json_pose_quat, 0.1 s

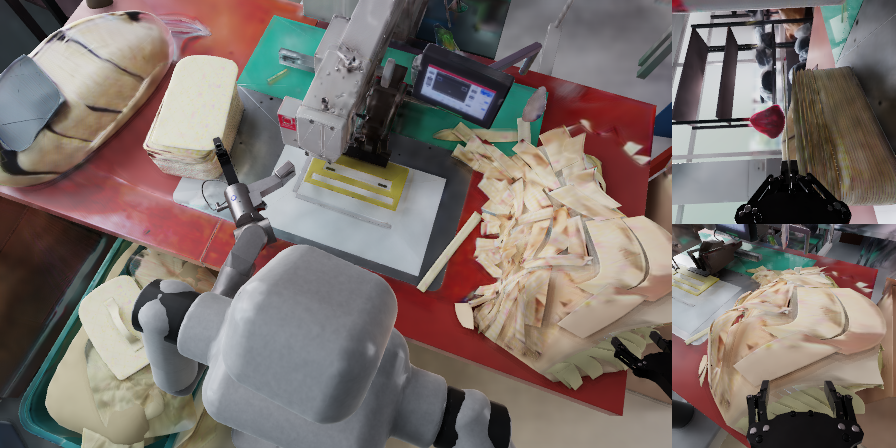R 256 -555 205, 71 38 -60, 47 -88 -1, 70. L 411 412 149, 73 69 0, 0 0 -100, 3. Camera -20 -46 1050, 34 12 -93, 34 -94 0
{"right": {"position": [0.256, -0.555, 0.205], "rotation": [0.110, -0.868, -0.214, -0.434], "gripper": 0.070}, "left": {"position": [0.411, 0.412, 0.149], "rotation": [0.650, -0.648, 0.281, -0.279], "gripper": 0.003}}

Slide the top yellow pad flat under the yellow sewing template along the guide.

{"left": {"position": [0.409, 0.411, 0.152], "rotation": [0.656, -0.635, 0.290, -0.287], "gripper": 0.000}}
